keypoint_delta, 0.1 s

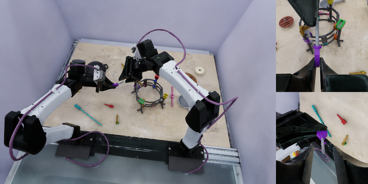R -57 614 404, -71 67 19, 70 70 14, 38. L -114 665 392, 97 24 7, 4 12 -99, 8. Camera 864, 2 88 47, 100 -2 0

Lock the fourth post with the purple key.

R492517498491486499493497499 L500500500500499508500501492
